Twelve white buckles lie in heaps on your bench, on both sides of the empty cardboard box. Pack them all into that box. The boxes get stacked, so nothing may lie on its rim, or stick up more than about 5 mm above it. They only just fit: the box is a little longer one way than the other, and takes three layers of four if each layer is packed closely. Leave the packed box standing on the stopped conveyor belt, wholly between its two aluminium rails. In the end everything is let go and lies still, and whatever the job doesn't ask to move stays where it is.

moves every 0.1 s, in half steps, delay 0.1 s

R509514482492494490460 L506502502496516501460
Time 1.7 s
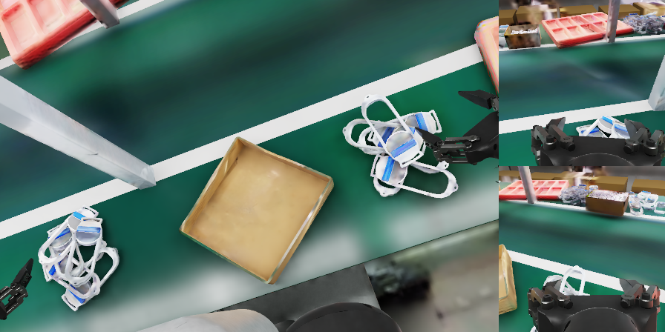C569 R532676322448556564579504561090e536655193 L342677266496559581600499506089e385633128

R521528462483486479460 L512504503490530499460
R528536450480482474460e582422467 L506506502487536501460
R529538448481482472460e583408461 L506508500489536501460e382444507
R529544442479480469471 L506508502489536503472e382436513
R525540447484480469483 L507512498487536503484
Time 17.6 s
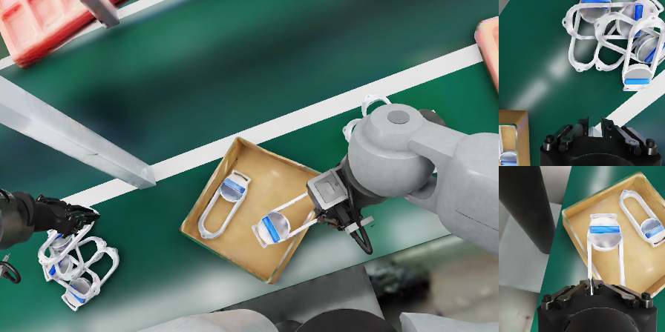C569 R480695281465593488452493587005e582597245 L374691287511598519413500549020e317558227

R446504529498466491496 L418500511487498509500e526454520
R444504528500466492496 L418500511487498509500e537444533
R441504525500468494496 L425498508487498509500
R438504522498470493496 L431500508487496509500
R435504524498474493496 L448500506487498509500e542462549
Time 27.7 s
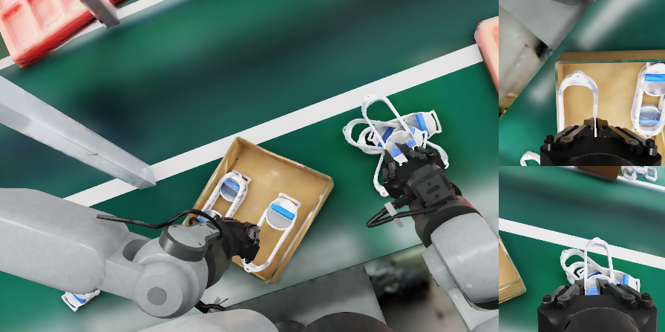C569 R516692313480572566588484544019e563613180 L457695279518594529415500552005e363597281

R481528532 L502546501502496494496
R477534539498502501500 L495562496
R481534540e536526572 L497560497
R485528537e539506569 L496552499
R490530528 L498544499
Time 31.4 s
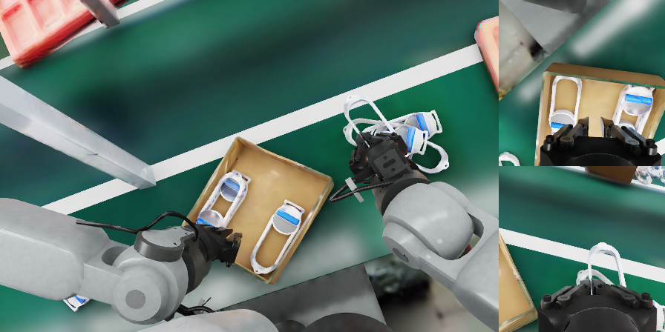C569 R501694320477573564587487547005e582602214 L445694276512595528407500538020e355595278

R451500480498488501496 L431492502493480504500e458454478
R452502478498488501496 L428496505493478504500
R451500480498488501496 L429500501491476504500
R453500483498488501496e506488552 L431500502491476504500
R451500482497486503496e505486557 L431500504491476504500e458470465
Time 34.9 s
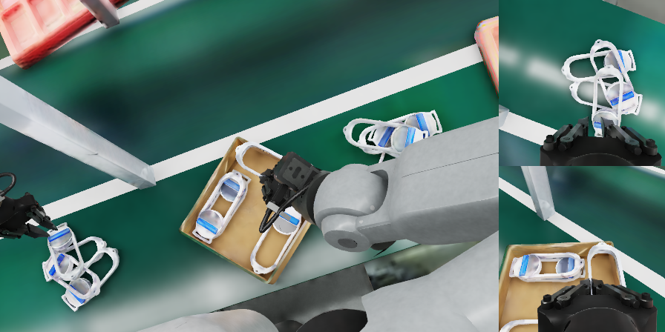C569 R456694303445576534555502584005e571579278 L351692280502599485420492441020e311577221

L492502500
hold
hold
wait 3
R498518501 L511514491505506514500
R498536501502500499496 L520530481509512527500
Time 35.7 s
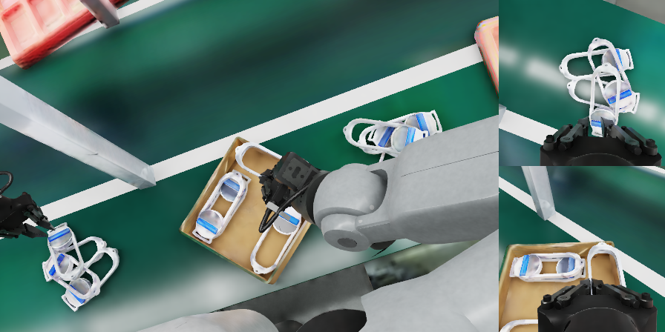C569 R456694303445576534555502584005e570580279 L350693280499599486420491440020e311577223

R503554497 L535540464506518531500
R501558490 L533542462506518531500
R503552490 L528546466508516531500
R503546490e478524527 L524550467510514532500e542520597
R504538495 L509546475505510520500e537514575
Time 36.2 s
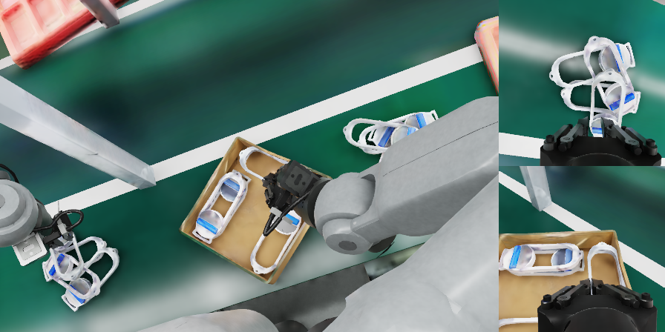C569 R455705303445576535555501584005e562582290 L355702275470595497419473448020e316579236

R503534497 L497542482501506511500
R501524496 L487532496
R501520496 L493524496
R501510498500500500514 L494512500500500500480
R501506498500500500511 L496506499500500500480
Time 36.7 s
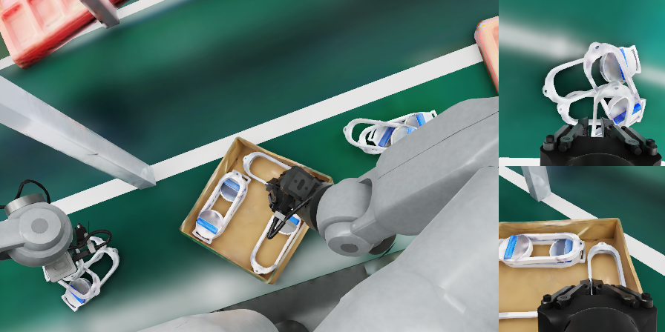C569 R456711303446576534554501584005e559586294 L354710273463593500420468450017e321582246

R500502500500500500508 L499502498500500500488e508490510
R502500501 Le509488513
R507476496 L501482498
R515454490499498498500 L501464498
R520436489496500493506 L509444505502506499496
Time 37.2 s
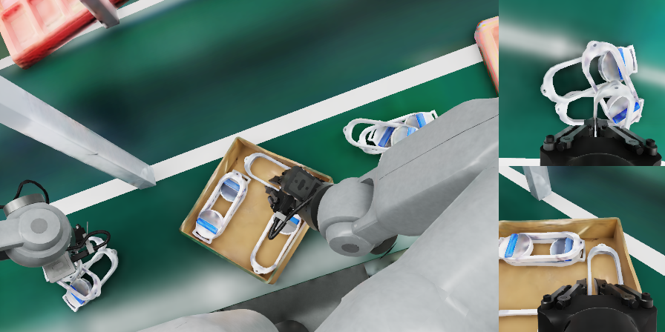C569 R457709302446577533553501585014e560585292 L354709273462593500420467450005e321580247

R520428495493500488506 L515436504504510499496
R506446502497500495505 L514460502502506499496
R493470511e521502470 L508486502e505480504
R499496502 Le507488506
hold
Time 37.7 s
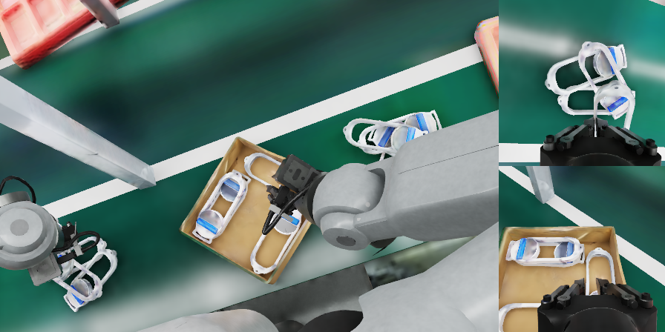C569 R460699301451581531553500585020e570579280 L356700273463593502417469453005e320574244

hold
hold
hold
hold
hold
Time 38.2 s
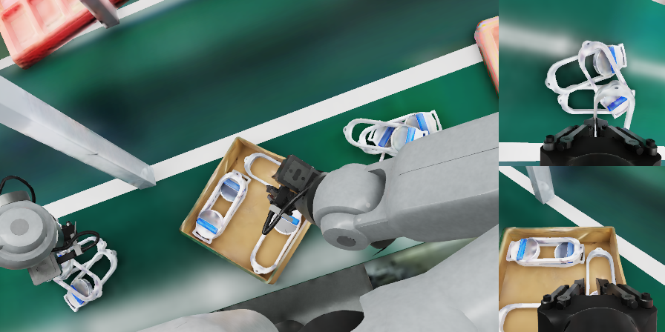C569 R460699301450581531553500585020e571580278 L356700273463593502417469453005e321573245

hold
R515474498495498488500 L524484504504508499496
R530450496491496479500 L545470508507516498496
R529430516493498479500 L566472510507522496496
R536434529494498478500 L570482511507522496496e532482542
R545446541493496473500e482432514 L572492511509526496496e538486550
R549458547493494473500e445376549 L570496511510528494496
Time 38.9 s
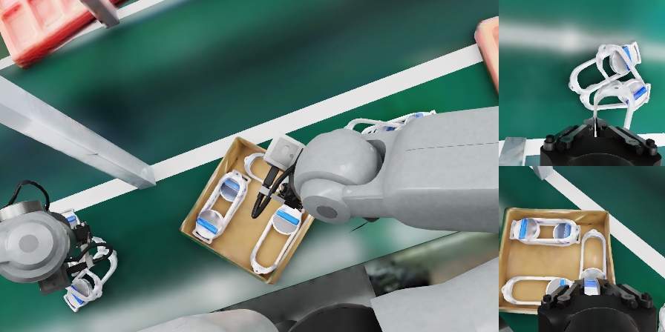C569 R470690299468593519550499587020e573576271 L368695276466593514411473464005e325570250

R566476555495490465500 L571500507508528494496
R573486558494490461500 L573502506508530492496
R570492555494490461500e370358566 L575502508508532492496
R570494555495490459500e353370559 L571502505508530492496e534500536
R575496552493490459500 L573502508508532492496
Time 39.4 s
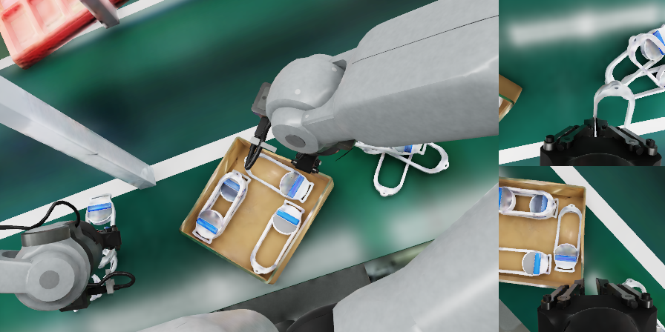C569 R485686308494599509543495590020e553547284 L386694280478593530403481486005e333570260

R573498551492488461500 L571502507508534492496
R571498551495490465500e360438532 L569502505507532489496
R572498549495490465500e364452527 L569502505505532489496
R572496549496492468500 L569502507507532491496
R569496550497492472500 L569502507507532491496
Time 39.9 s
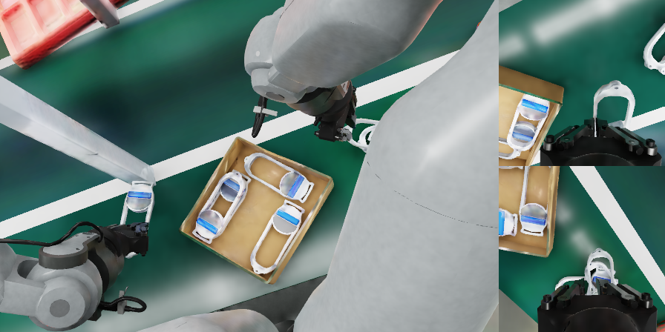C569 R502686318523597502533490594020e522531293 L404694283496591541401489513005e340570266

R562498544498494479500e417492514 L569502505505530491496
R561498542497496481500e418494513 L569502507505528491496
R540496528500496485500 L570502511505526491496
R515496514502498494500 L568502510504524493496e509520511
R501498504e452490495 L542500507502516494496e496522501
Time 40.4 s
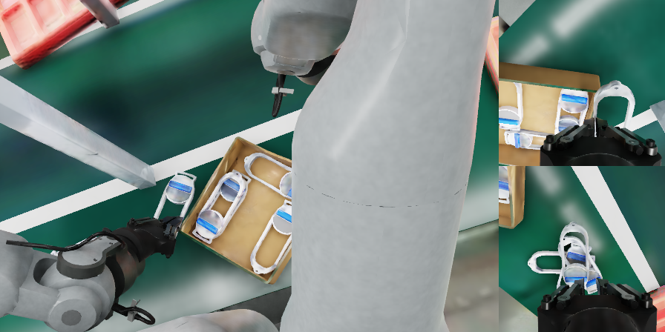C569 R514686326537593501528488595020e506529297 L422694285514589544407496538005e346571271

Re447490496 L536500506501510496496
R507494506 L537500508501510496496
R503498503 L543500508501512496496
L528500506501508496496e494522500
L524500504502506499496e488528497
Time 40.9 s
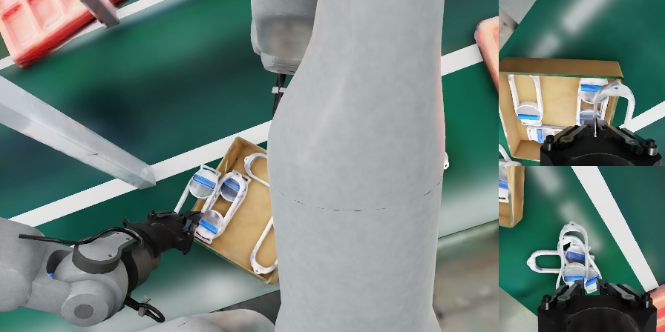C569 R515685326537593501528488595020e501528296 L431694286522587543412499547005e348574273

Re478498498 L520502503501504498496
Re480498499 L522500504
L518500503501504498496
L514502502e492518498
L512502501501504498496e487522494
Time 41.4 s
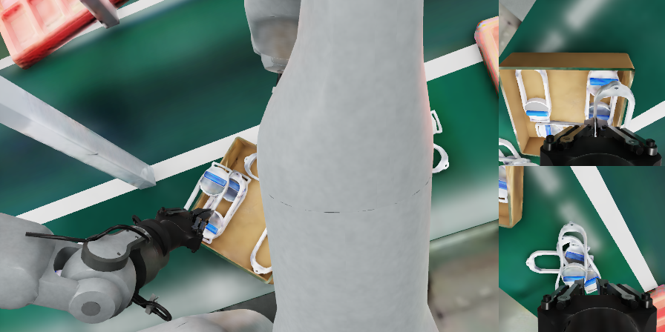C569 R515685326537593501527487595020e498528296 L436694287525587543414500550005e347578273

L510500503
L510500503
L510500501500502500496
L506500500e495514496
Le491514495
